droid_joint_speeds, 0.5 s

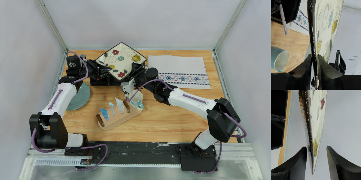R joints 47 90 61 14 1 -90, 366 35 267, 67 70 -25, 17 18 97, 33. L joints 0 77 57 -8 39 -72, 369 170 251, 67 -63 -39, 30 -25 92, 11. Camera -167 10 952, 50 2 -86, 1 -100 -1

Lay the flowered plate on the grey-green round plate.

[0.00, -0.19, -0.15, 0.00, 0.00, 0.01, 0.62, 0.00, 0.00, 0.00, 0.00, 0.00, 0.00, 1.00]
